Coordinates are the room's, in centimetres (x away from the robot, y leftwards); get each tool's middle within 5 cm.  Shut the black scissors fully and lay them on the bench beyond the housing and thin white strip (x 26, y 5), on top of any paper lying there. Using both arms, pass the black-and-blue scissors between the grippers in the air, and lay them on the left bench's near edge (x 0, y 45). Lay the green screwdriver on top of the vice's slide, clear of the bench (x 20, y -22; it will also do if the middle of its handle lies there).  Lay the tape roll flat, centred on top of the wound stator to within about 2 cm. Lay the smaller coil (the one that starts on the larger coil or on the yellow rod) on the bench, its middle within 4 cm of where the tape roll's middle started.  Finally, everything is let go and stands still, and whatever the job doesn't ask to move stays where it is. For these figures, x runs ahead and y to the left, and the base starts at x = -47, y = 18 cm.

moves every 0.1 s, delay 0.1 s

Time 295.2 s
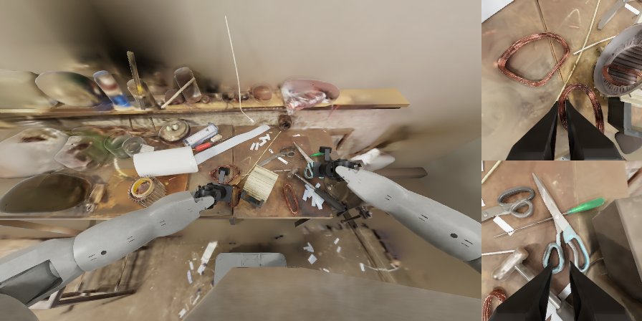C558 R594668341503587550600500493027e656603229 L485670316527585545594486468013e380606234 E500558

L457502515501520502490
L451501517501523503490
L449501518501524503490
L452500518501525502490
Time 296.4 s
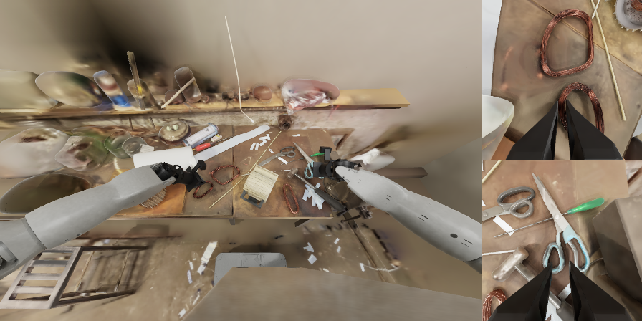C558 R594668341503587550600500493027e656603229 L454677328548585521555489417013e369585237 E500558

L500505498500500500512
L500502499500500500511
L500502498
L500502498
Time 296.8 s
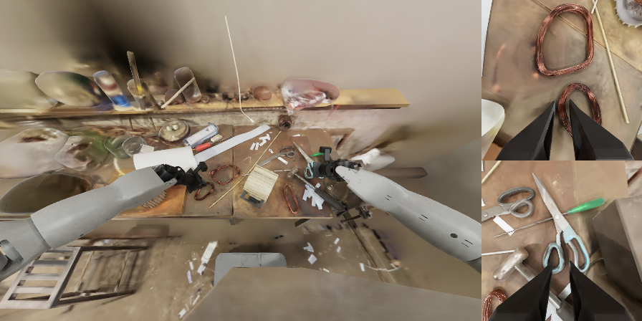C558 R594668341503587550600500493027e656603229 L455679328549585520554489417024e369586237 E500558

L499502499
L499494499
L500485499
L498478498500500501506
L493475499501500502506
L489474498502500504514
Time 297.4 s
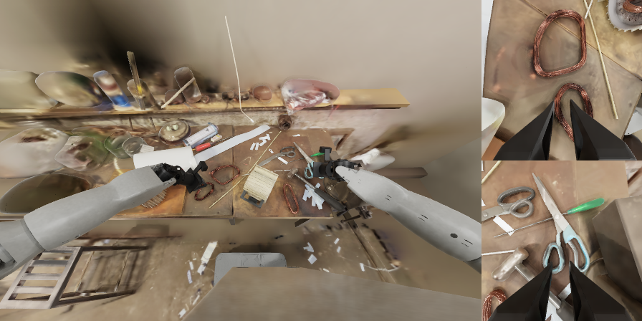C558 R594668341503587550600500493027e656603229 L455674326548585519554489416027e368584236 E500558

L487475496502500506512
L489481496502500505512
L492485498502500503506
L495492499
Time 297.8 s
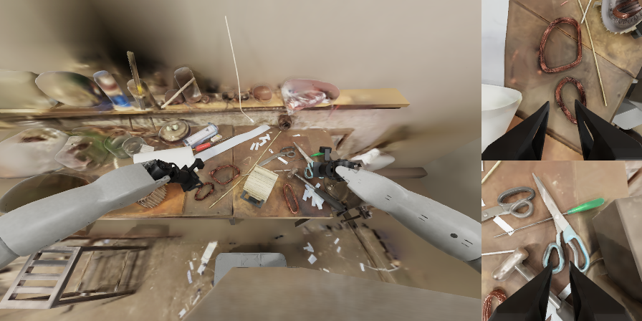C558 R594668341503587550600500493027e656603229 L452666324544587521554493416043e365579234 E500558

L496497500
L498499502
L499499502
L499498502
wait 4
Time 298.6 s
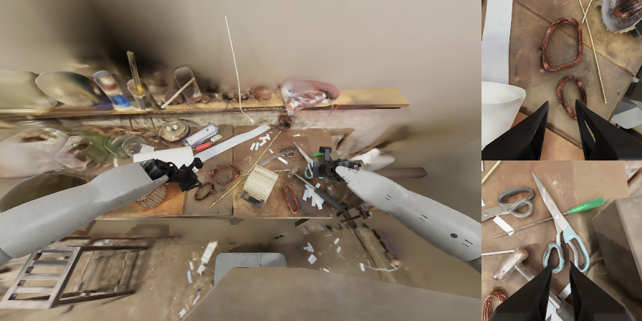C558 R594668341503587550600500493027e656603229 L451665324543588522554494416044e364577233 E500558

R499503500
R499506501
R498507501
R499508501
R499509500
R498509500
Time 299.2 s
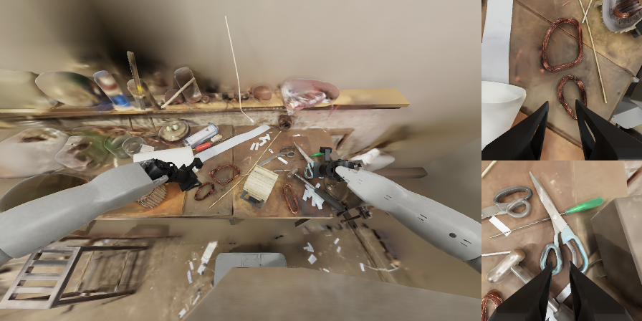C558 R595669342504587550600499493027e656603229 L451665324543588522554494416044e364577233 E500558

R497509500
R497510500
R497509499500499500500
R497509499
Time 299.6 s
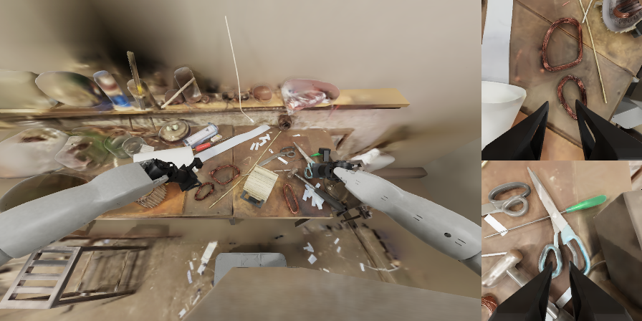C558 R595672342504587550600499494027e655604229 L451665324543588522554494416044e364577233 E500558

R497509499
R498509499
R497510499
R498510499
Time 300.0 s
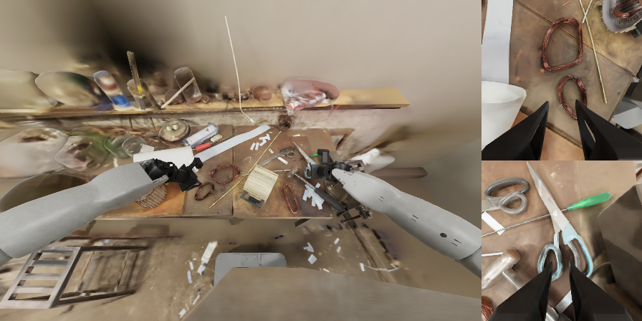C558 R595674342504587550600499494027e655605229 L451665324543588522554494416044e364577233 E500558

R498509499
R497508499
R497507499
R497508499
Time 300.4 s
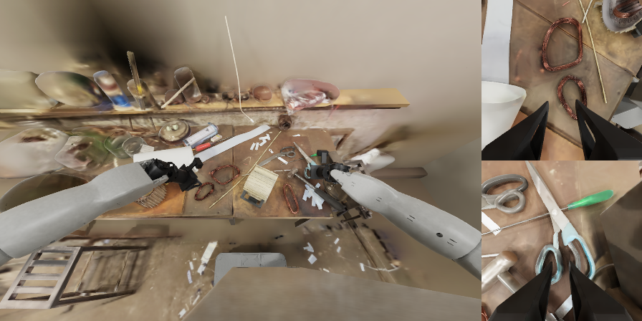C558 R595676342504586550600499494027e654606229 L451665324543588522554494416044e364577233 E500558

R498508499
R498508499
R498508498
R497509498
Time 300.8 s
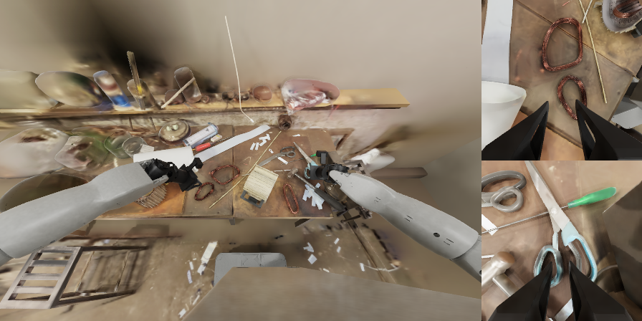C558 R595678343504586550600499494027e654606229 L451665324543588522554494416044e364577233 E500558

R497507498
R497506498
R498503498
R498503498e501498501
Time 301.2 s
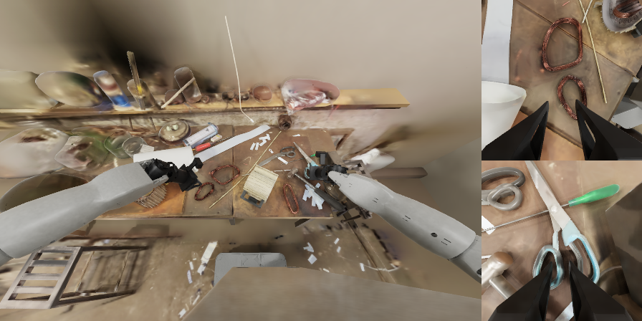C558 R595679343504586550600499494027e653607229 L451665324543588522554494416044e364577233 E500558

R498503498
R498503498
R498503498
R500502499
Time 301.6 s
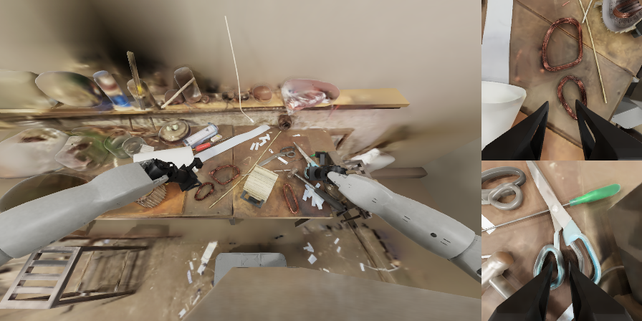C558 R594679343504586551600499494027e653607229 L451665324543588522554494416044e364577233 E500558

hold
R500500500
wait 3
R500500499
R500499499
R500499499500500500473
R499499500500500500473
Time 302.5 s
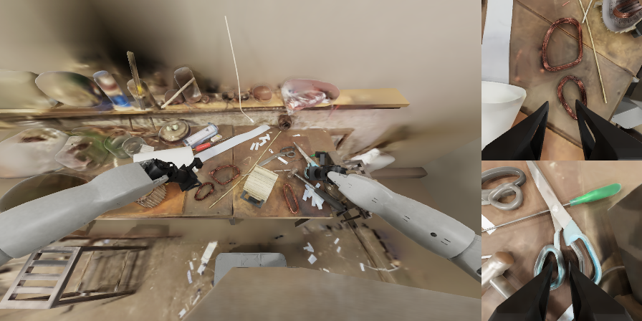C558 R594679343503586550600500494020e653607230 L451665324543588522554494416044e364577233 E500558

R500499500500500499487
R501499501500500499488
R502499500500500499488
R501492500
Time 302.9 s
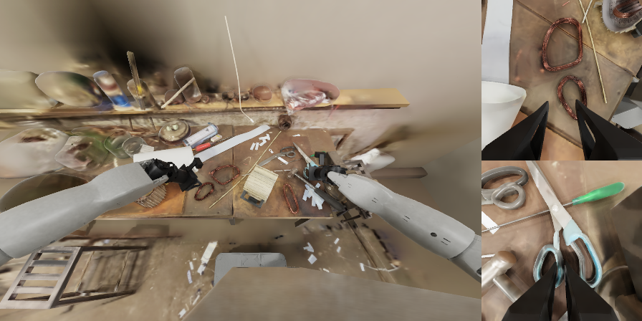C558 R593679342502586550600500495013e653607230 L451665324543588522554494416044e364577233 E500558

R501485500
R499477501
R500472503
R503472506
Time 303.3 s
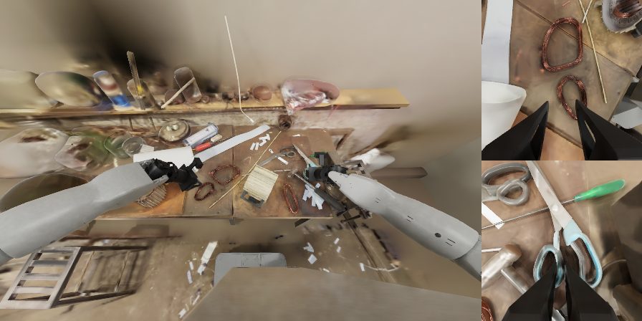C558 R592677340503588548600500495013e654606229 L451665324543588522554494416044e364577233 E500558

R502475507
R501484506
R500490505
R501494504
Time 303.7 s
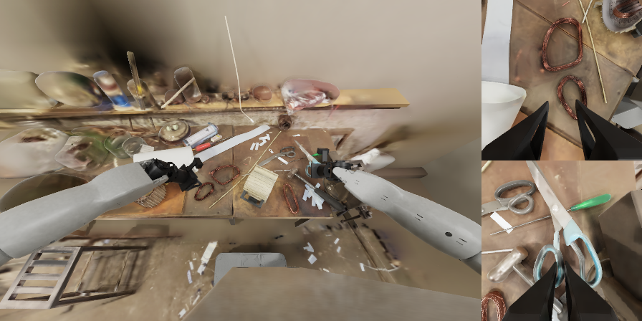C558 R593671341503587549600500495013e656603230 L451665324543588522554494416044e364577233 E500558

R501494504
R501494504
R500495504
R500496502
R500498501
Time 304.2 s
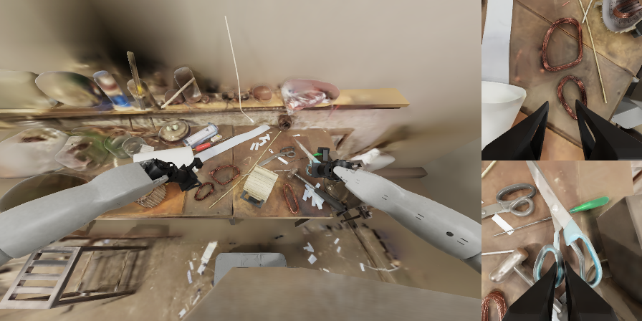C558 R593670342503587549600500495013e656603230 L451665324543588522554494416044e364577233 E500558

hold
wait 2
R497489499500495500490 L507492498500502500500
R494479498500491500490 L514483497500504500500
R490462496501484500490 L523470497501507500500
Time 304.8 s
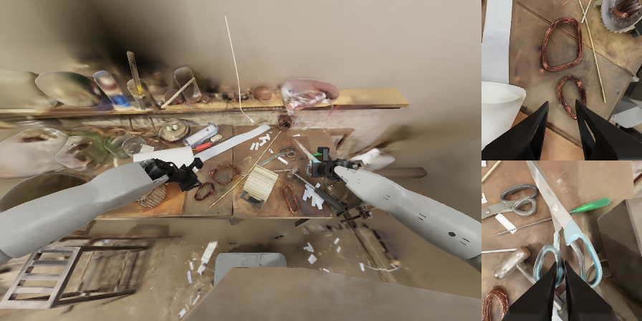C558 R592667341501587549600500499013e657601230 L452663324543588521553495415044e364577233 E500558

R487452495501479500490 L528462496502509499500
R481449491501475499490 L531459496502510499500
R477451490502474499490 L531460495502510499500
R465463483501473499490e511472510 L530460496502509499500
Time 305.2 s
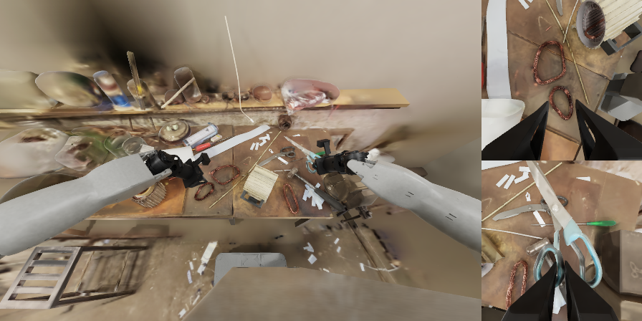C558 R584650338485587547596501529013e663591231 L461650321545588517543496410044e364575236 E500558

R459473478501472499490e506478513 L532460496502509499500
R450484474500471499490e501488516 L535462496502510499500
R445484474501472500490 L538464496502511499500
R447488478502474500490 L539472498502510499500
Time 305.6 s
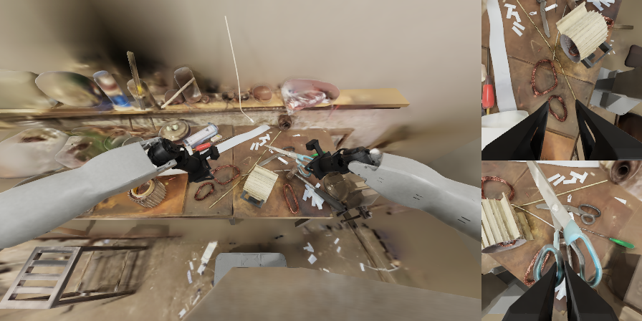C558 R569642328470588538578500562013e665585235 L473635319547587513531497405044e366575242 E500558

R446493477501475501490 L539479500502509499500
R446495476500477501490 L538488500501508499500
R448492478501477501490e489494535 L537493500500508499500
R457490484502480501490e490493532 L538499501500508499500e518506532
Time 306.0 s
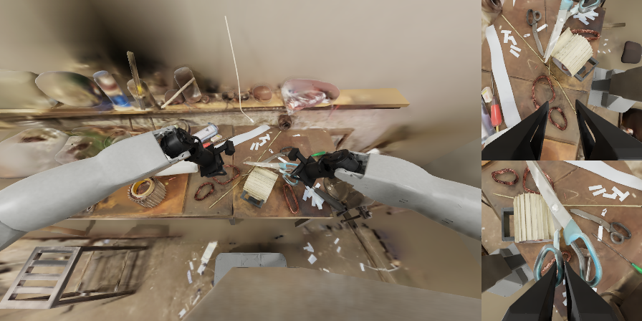C558 R552642319460588526557501582013e662584243 L486628319549587510520500402044e371578251 E500558

R462490487502483501490e490493529 L537501503501507499500e520504533
R475492494502490501490 L533499506502506499500
R488494500502496501490 L529497506502505499500
R497497503 L517500502500503500500
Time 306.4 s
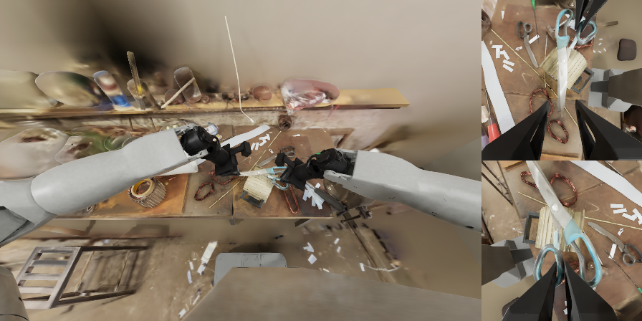C558 R540639315455587520541501591013e660582251 L499628320550586506512500401044e378580261 E500558

R499501499e501494504 L508502498
R499502498e501494503 L502501498
hold
R499498502
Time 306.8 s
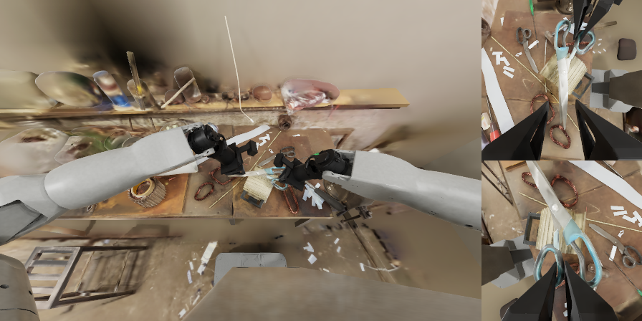C558 R540639314455587520540500592013e659581253 L503628320550586505510500400044e380581265 E500558

R499501498
R499502497
R500501499
hold
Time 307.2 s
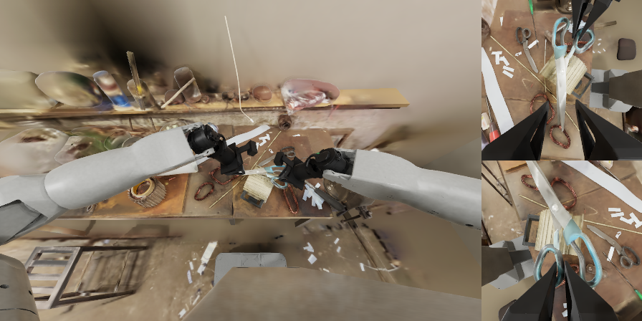C558 R539639315454587520540500592013e659581253 L502628320550586505510500400044e380581265 E500558

hold
hold
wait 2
L504507500
L508513500
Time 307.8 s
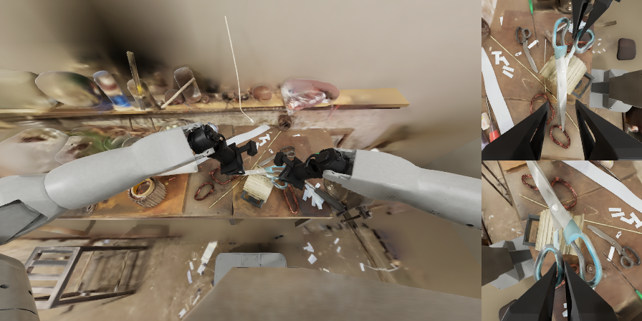C558 R539639315454587520540500592013e659581253 L502628320550586505510500400044e381581265 E500558

L512518500500501500500
L516520499e509505510
L515518499e508502509
L511512501
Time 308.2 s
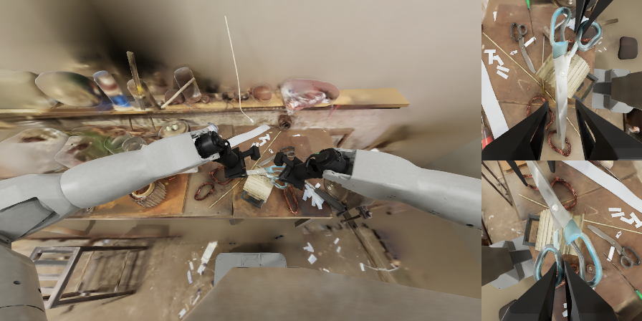C558 R539639315454587520540500592013e659581253 L505636319549587503509499400044e383584267 E500558

L507501505502500498460
L503500503502500499460
L501499501501500499470
L502499500500500499483
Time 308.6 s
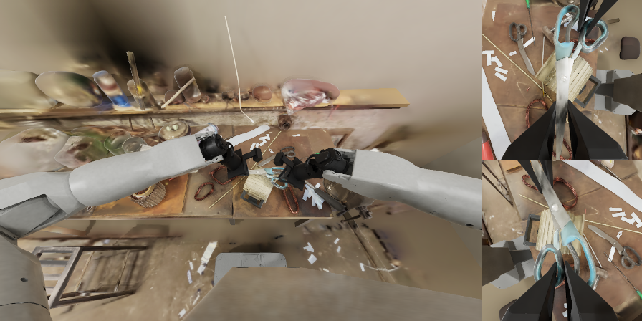C558 R539639315454587520540500592013e659581253 L507638321549587505510501400018e384584268 E500558

L502499500500500499483
L502499499500501499483
hold
hold
hold
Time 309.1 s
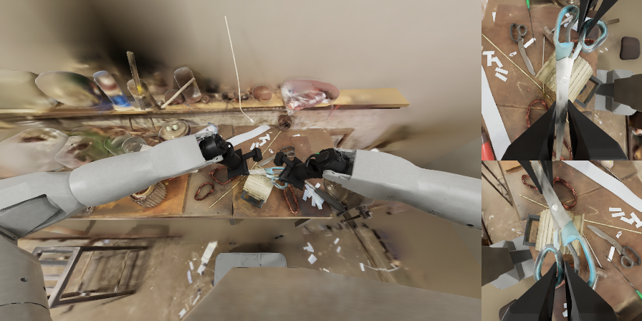C558 R539639315454587520540500592013e659581253 L507638321550587505509501400018e384584268 E500558

hold
R500500499500500500514
R499501499500500500513
R500501499500500500511
hold
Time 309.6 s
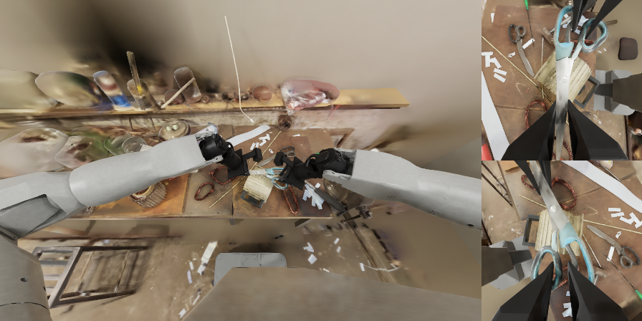C558 R539639315454587520540499592024e660581253 L508638321550586504509500400018e384584268 E500558

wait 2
R506491498
R511482497
R524482509498497498500
R534486524498493496500e510467502 Le499490505
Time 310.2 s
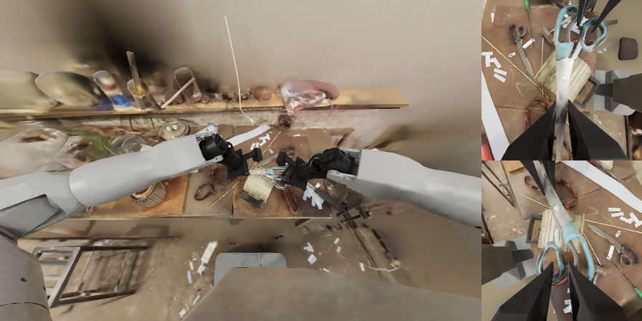C558 R541635313453587518538502592024e661578251 L508638321550586504509500400018e384584268 E500558

R544494542499491494500e507466508 L490501496500498500490e490487496
R549497547497488495500e504469512 L480499493501496500490
R556498555497487494500e500472515 L462501489502492499490
R562498562497486493500e497477518 L450508481500490499490
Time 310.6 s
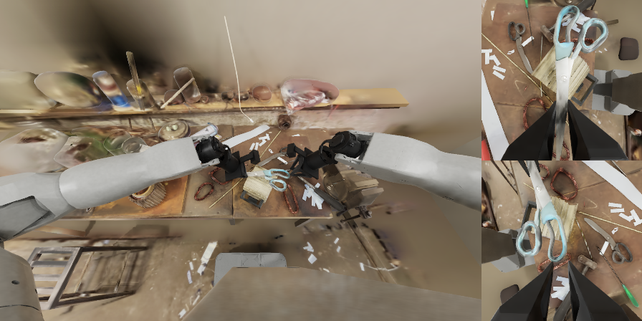C558 R553635322455589508527505596024e663570253 L504638319550586507512501401018e380581265 E500558

R562498562497486493500e493483522 L443514472498488500490
R558499560497486493500 L439514471499487500490e463474439
R548500555497487494500 L439511472500487499490e465468436
R539501548497488495500 L436510471500487499490e468464433
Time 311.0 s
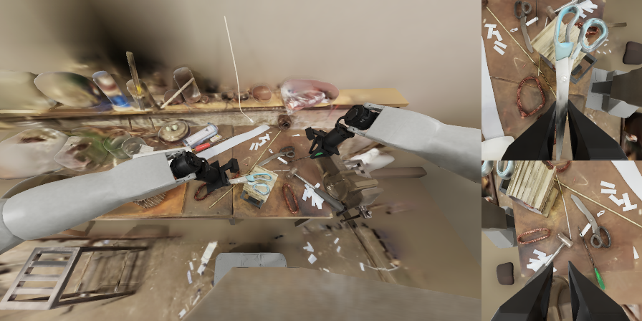C558 R578635342463593495510509599024e661564260 L486641310550586513524501403018e368575247 E500558

R537508544497488495500e479508528 L432514471500486499490e471462430
R539515543496488495500e476514529 L429519467500485499490e475459429
R536528537495488496500 L430529467499484499490e480461434
R534540530494487494500 L432536467499483499490e486464441
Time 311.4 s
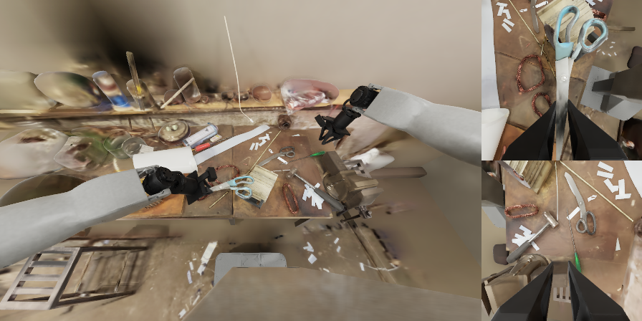C558 R594637360470594486492513599024e654565271 L468645304550584521537502407018e360565229 E500558

R529544528494488495506 L439548469499484500490e491475457
R526542530495488495506 L449556473498485500490e496487473
R519541524496490496505 L465553480498489500490
R512540516497492497500e463528521 L481544486499493499490
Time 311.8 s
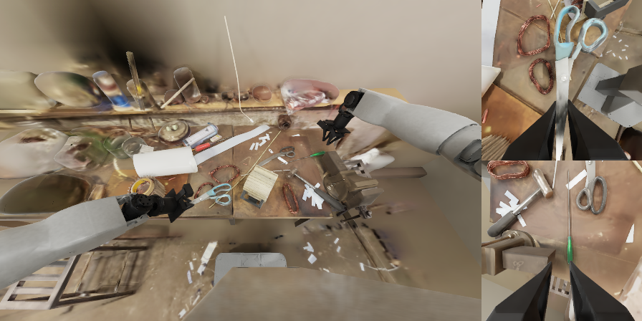C558 R609652371480595475477521595029e642571282 L447662294545584530554502416018e357557215 E500558

R503535507498496499500e474526511 L494533493500497499490
R498534500 L499529500
R497522496 L501523500
R499508499 L502518500
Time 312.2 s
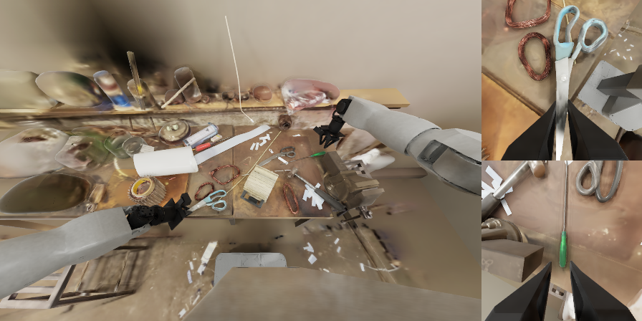C558 R611665374484594471472524593030e632578287 L443674292544584531557501418018e358561216 E500558

L502510499500499499515
R499499501 L501505499500499499515
L500501500500499500514
L499502499
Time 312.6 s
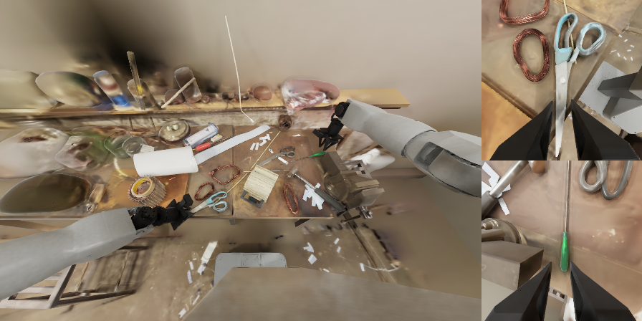C558 R611667373484594470472525593030e632580287 L444677292545584532557500418030e358564217 E500558

L499502499
L499502499
hold
hold
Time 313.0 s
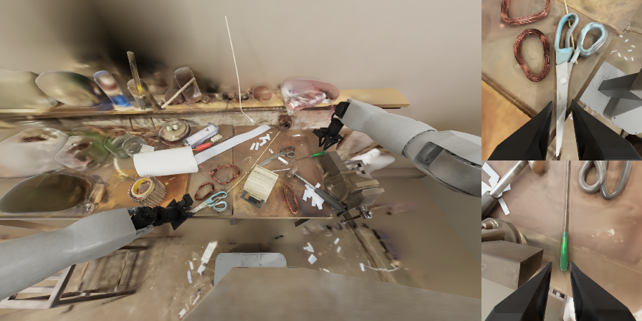C558 R611667373484594470472524593030e632580287 L444677292544584532558501418031e358563217 E500558

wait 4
R498511497501500497500 L500490500
R497522493501500494500 L500480500
R496526491500499494500 L504470503
R497526492500499496500 L503466509
R496525494 L508463512
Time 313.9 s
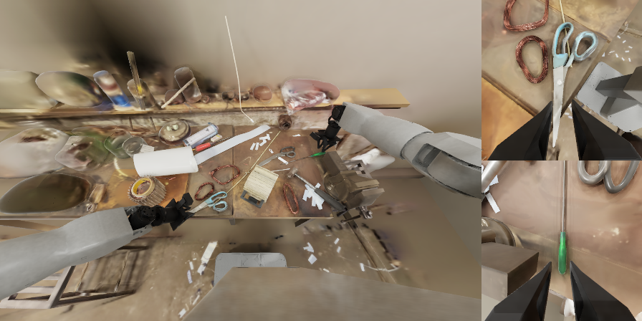C558 R611672373489596473474523594030e631581287 L446671292544584531558500418031e357561215 E500558

R498523496e490518498 L512462511
R500515497499500500470e492515498 L511467509
R498510495499500501470 L508473508
R499496496499500500483 L504485505
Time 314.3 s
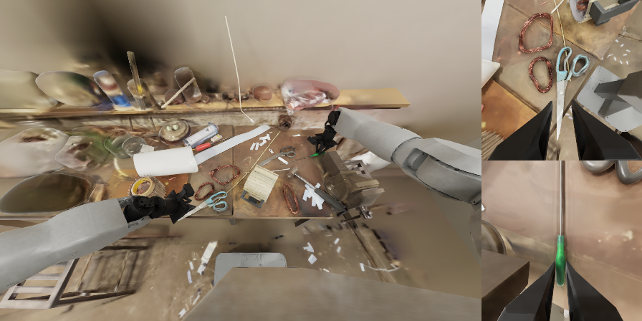C558 R611677372490596473474524594016e629585287 L450658296544584532558500418031e357557215 E500558

R499483498500500500487 L500494502
R498476498500500500488 L499498500
R500476499 L499499500
R505485499 L498499501
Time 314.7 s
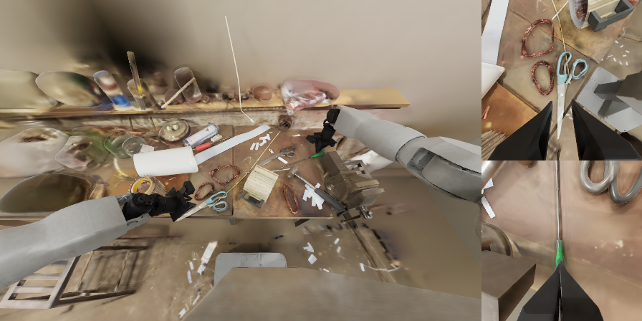C558 R607673371491596473472524593000e631583286 L451656296544584532558501418031e357557215 E500558

R505493501
hold
hold
hold
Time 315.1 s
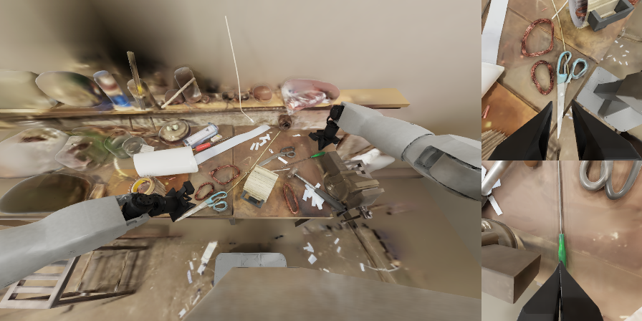C558 R609669372491596474473523594000e633581286 L451656296544584532558500418031e357557215 E500558

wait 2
R500502499499499500514
R501505498499498500509
R502508498498498500517
R502509497498498499509
R500509497499498499506
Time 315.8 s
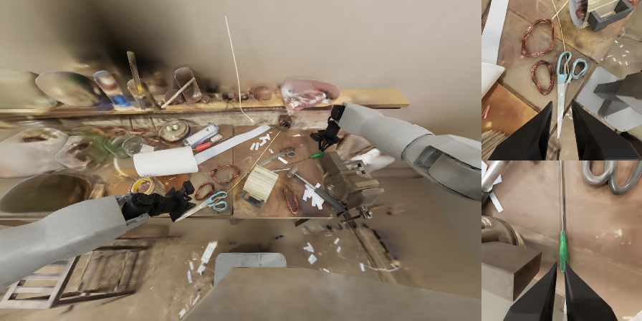C558 R611670372491596472473524593014e632582286 L451656296545584532558500418031e357557215 E500558

R498509497499496500511
R500510497498496500511
R500508498498498499507
R500508498
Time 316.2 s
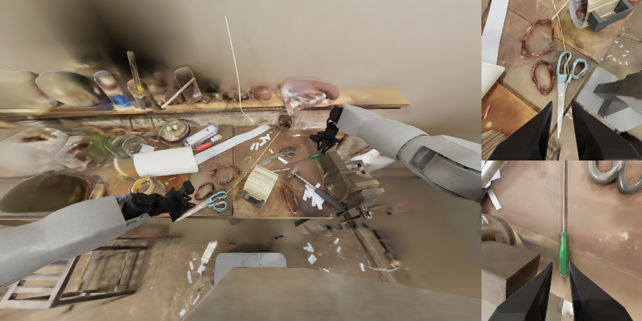C558 R611672371491595470470526592027e631583287 L451656296545584532558500418031e357557215 E500558

R500508498
R501509498
R501511498
R500510498
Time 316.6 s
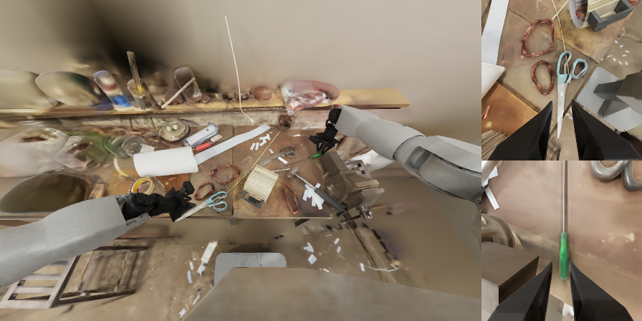C558 R611674371492595469470527592027e629584287 L451656296545584532558500418031e357557215 E500558

R499508499
R499507499
R500507499
R500508499
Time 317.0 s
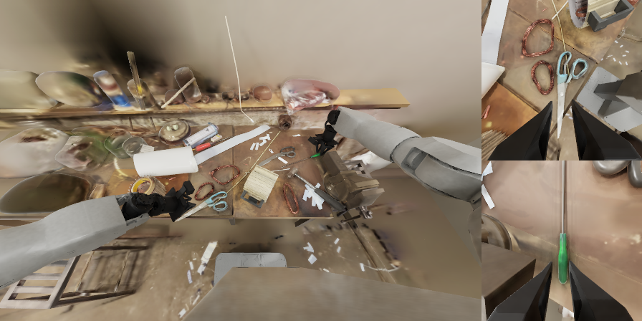C558 R611676371492595469470527592027e628585287 L451656296545584532558500418031e357557215 E500558

R500508499
R499509499
R500508498
R500508498
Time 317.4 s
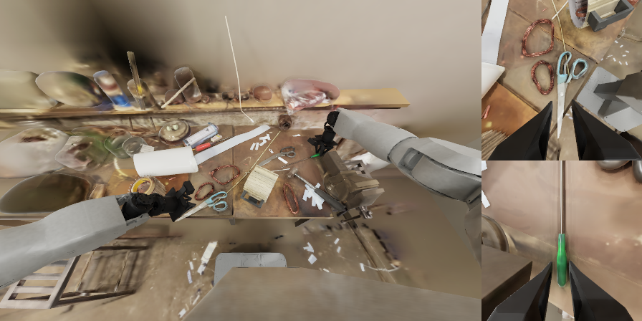C558 R611678371492595469470527592027e627586288 L451656296545584532558500418031e357557215 E500558

R500508499
R500508499
R499509499
R500500500
